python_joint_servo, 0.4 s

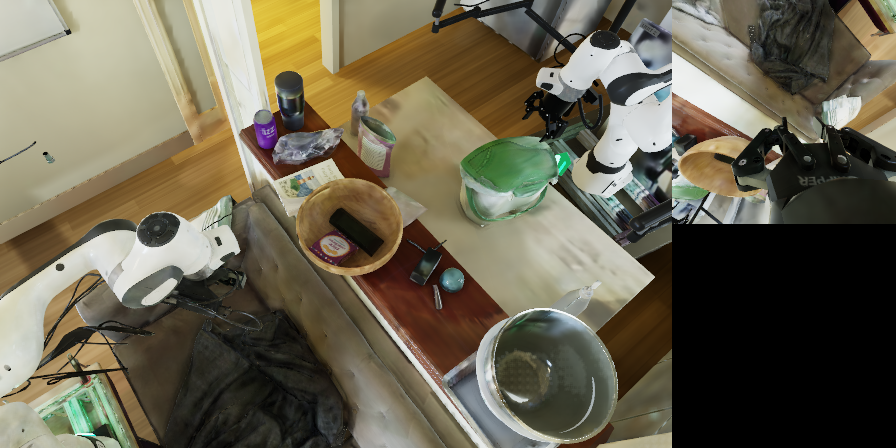R joints 11 -13 -5 -113 -1 111 -31, 537 54 488, 18 3 -98, -61 78 -9, 50. Camera 493 -443 1498, 30 41 -86, 81 -59 0
arm.servo_j([0.197, -0.227, -0.092, -1.967, -0.018, 1.935, -0.542])
arm.gripper.move(0.050)

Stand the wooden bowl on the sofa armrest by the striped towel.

arm.servo_j([0.207, -0.027, -0.098, -1.719, -0.029, 1.923, -0.698])
